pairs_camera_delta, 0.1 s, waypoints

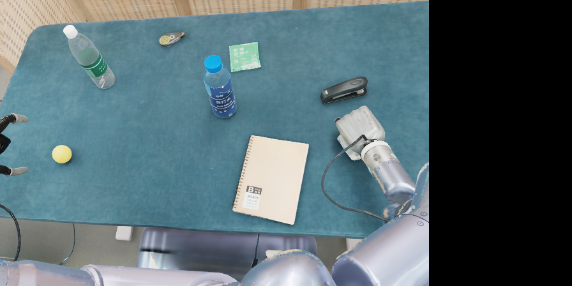R 347 -1 879, 16 45 88, -40 -79 47, 86, tips -26 80 127, -36 159 132, -33 84 76, -47 88 63, -61 83 52. L -422 6 784, 64 -2 77, 4 -100 -6, 96, tips 5 77 133, 17 163 142, 24 80 83, 42 84 81, 55 82 65. Camera 858, -16 -45 -88

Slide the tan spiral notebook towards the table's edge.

R: position x=-3 y=-15 z=-21 rotation rx=+0.4 ry=+0.0 rz=+0.1 grip=+8 thumb thumb_x=+0 thumb_y=+0 thumb_z=+0 index index_x=+0 index_y=+0 index_z=+0 | L: index index_x=+0 index_y=+0 index_z=+0
